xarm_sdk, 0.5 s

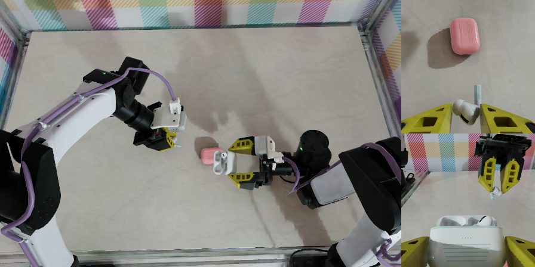R 243 -79 107, 9 99 -7, 100 -9 0, 60. L 316 70 94, -16 -58 -80, -99 12 11, 22. Camera -6 2 812, 42 -1 -91, -3 -100 -1
right.set_servo_cartesian([243.0, -78.5, 107.1, -176.3, -85.7, 81.3])
right.set_gripper_position(545)
left.set_servo_cartesian([316.4, 69.9, 93.5, 172.3, -36.2, -92.2])
left.set_gripper_position(203)

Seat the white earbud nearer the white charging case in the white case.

right.set_servo_cartesian([252.4, -70.1, 107.0, -172.2, -85.6, 77.1])
right.set_gripper_position(173)
left.set_servo_cartesian([282.4, 42.5, 155.8, 176.6, -25.8, -86.1])
left.set_gripper_position(142)
